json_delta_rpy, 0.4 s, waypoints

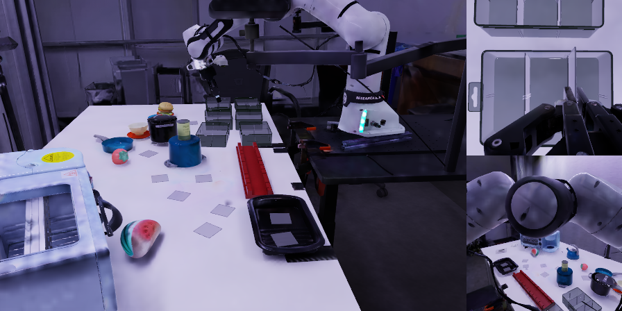R 486 -496 74, -36 -3 -93, -9 100 0, 7. Camera 500 1313 534, -4 -92 -38, -100 5 0

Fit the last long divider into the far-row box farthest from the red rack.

{"arm": {"position": {"x": 1.2, "y": -2.4, "z": -4.1}, "rotation": {"roll": -0.2, "pitch": 0.1, "yaw": -0.1}, "grip": 0.00}}
